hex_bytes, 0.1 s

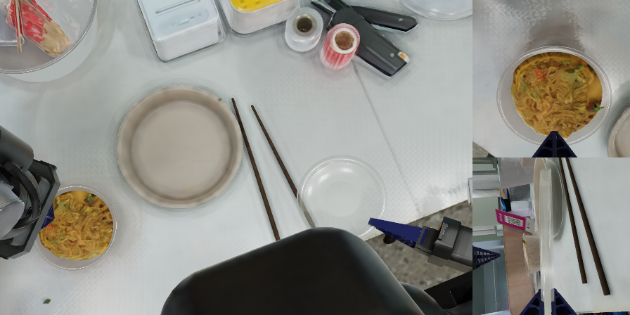R 200 982 85, -89 21 40, 20 98 -8, 7. L -253 921 87, 1 100 0, 37 0 93, 0. Camera 1063, 0 98 18, 100 0 0

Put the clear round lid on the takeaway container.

7EF7D183F8187D47F7FFF800800800800800800FFF
